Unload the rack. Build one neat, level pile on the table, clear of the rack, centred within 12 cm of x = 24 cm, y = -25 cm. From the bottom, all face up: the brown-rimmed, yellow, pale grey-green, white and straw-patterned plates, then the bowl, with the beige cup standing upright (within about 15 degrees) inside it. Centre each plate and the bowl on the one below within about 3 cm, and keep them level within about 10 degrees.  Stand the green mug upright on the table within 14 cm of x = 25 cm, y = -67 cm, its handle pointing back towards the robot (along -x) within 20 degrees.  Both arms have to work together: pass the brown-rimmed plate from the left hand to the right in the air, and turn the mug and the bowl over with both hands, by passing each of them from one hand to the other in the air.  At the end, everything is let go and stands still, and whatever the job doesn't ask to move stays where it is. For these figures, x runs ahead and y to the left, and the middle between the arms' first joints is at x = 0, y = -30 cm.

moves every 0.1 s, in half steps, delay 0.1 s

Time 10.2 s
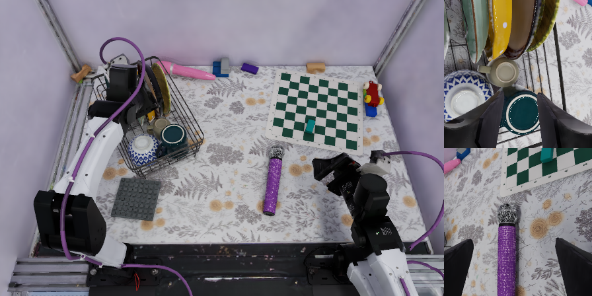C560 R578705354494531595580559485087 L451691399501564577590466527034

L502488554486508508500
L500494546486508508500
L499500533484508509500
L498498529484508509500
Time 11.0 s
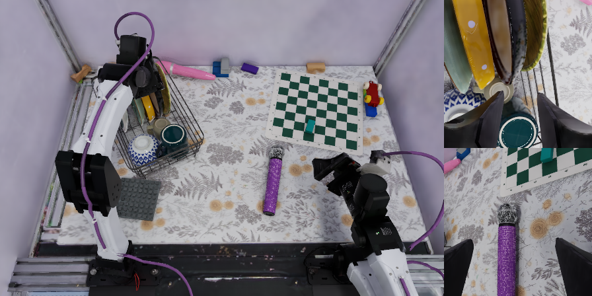C560 R578705354494531595580559485087 L454692413502573568593474525034

L492502512
L493502518
L493502518
L492496517
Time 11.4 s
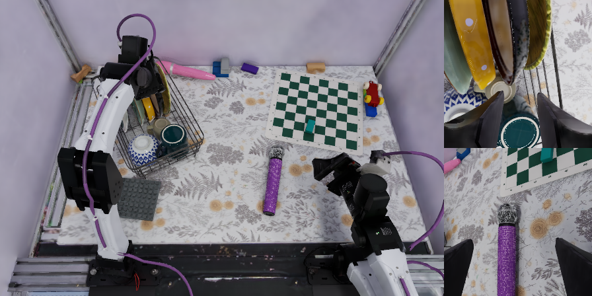C560 R578705354494531595580559485087 L454695413502575566594476525034

L491490515
L490484513
L490482513506502504500
L490482513506502504500
L490482513505502502500
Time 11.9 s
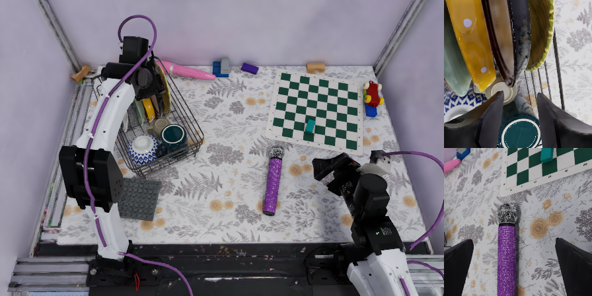C560 R578705354494531595580559485087 L454696413502576565594476525034

L491486510
L494494507
hold
L502504499
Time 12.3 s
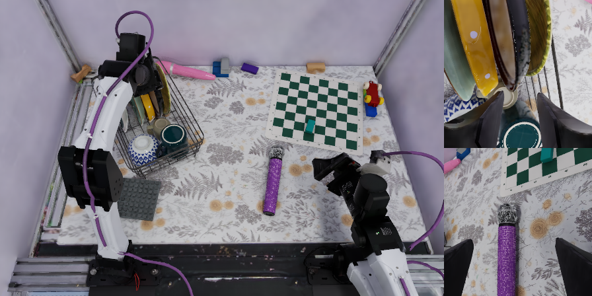C560 R578705354494531595580559485087 L452693415502574567594477524034

hold
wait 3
L502506510
L502516523
L503528536
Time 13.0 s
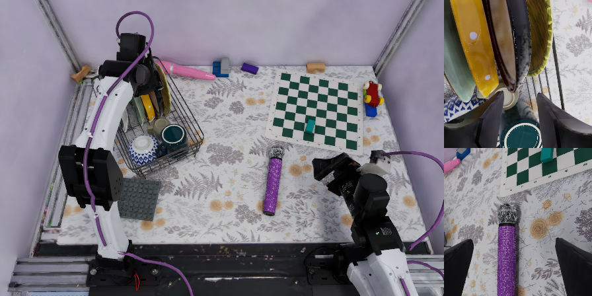C560 R578705354494531595580559485087 L452694416502574567594477524034

L502536539
L501528532
L498516531
L498504531508498499500
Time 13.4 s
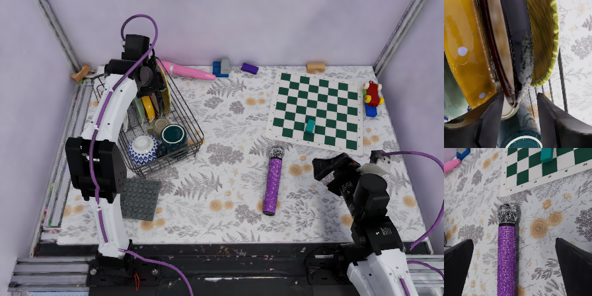C560 R578705354494531595580559485087 L453701419502577563595478524034

L497500534510498498500
L497504532510498498500
L498506531508498499500
L498508529508498499500
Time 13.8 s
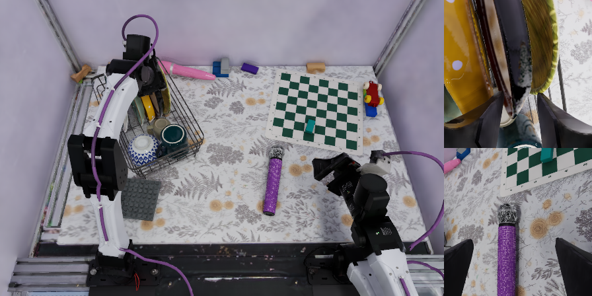C560 R578705354494531595580559485087 L453702421502577564594478524034

L499508529506498499500
L499506527506498499500
L499500522506498499500
L499494518508498499500
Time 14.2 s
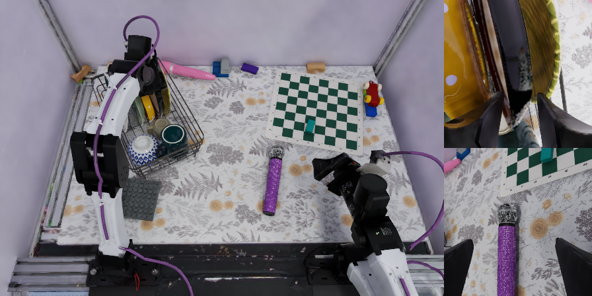C560 R578705354494531595580559485087 L453705424502577564594478524034

L498490514508498499500
L498490514508498499500
L499492512506498499500
L498492510506498499500
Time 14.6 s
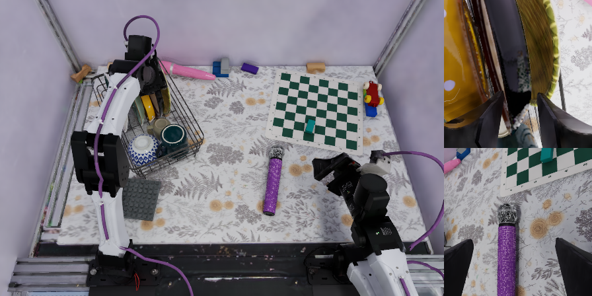C560 R578705354494531595580559485087 L453705424502576565594477524034

L499496507
L497496503
hold
L498502496
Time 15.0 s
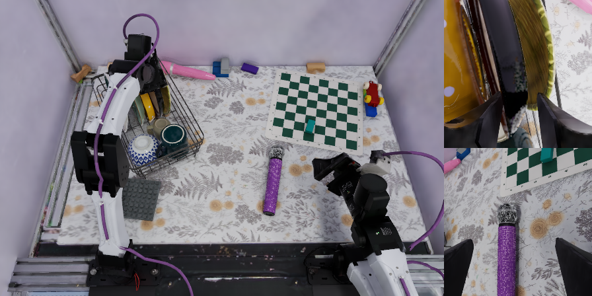C560 R578705354494531595580559485087 L453704426502574567594476524034

L498502496
L498502496
L498504496
L498502496
L498504496
L498502496
L500502496
L500502496
L500502496
hold
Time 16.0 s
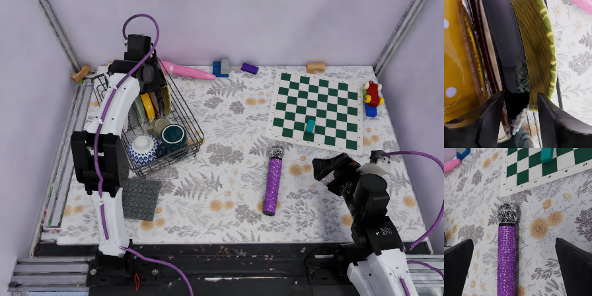C560 R578705354494531595580559485087 L453704426501574567594477524034

hold
L500496500
L502496499
L502496499500502500466
L502496499500502500466
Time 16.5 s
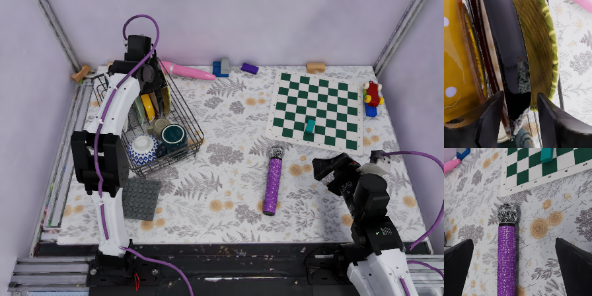C560 R578705354494531595580559485087 L453704426501575567594477524028

L500496500500502500478
L503496501500502500483
L503496501501502497483
L503496501501502497483
L494494496505502491490
L486492493510502483490
L480490489512502477490
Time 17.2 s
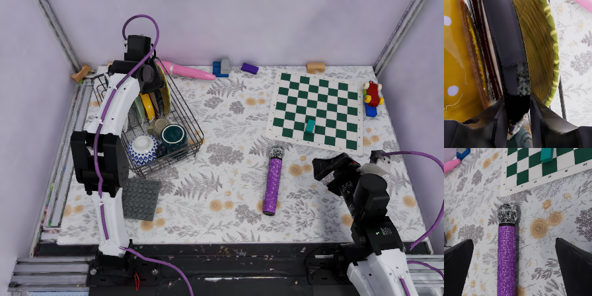C560 R578705354494531595580559485087 L452704425502574567594476524018

L480488489513502475490
L490484493509502481490
L500482496508502488490
L505476496506502493490
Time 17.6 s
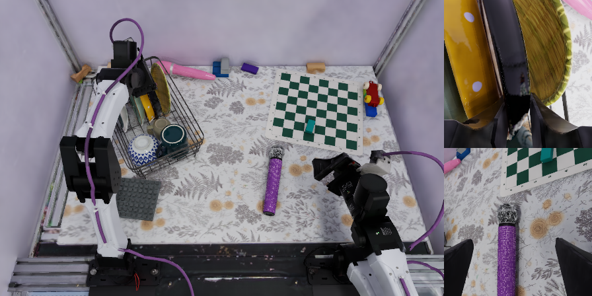C560 R578705354494531595580559485087 L449704424509571570591466523018

L506470493507502495490
L505460487508502492490
L507452482507502490490
L510442474509502490490
L513432470510502489490
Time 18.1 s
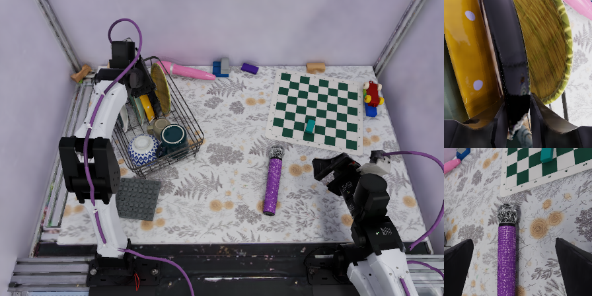C560 R578705354494531595580559485087 L448703423510571570591465523018

L518422466510502489490
L518416466512502488490
L522412466513502490490
L528408464514502492490
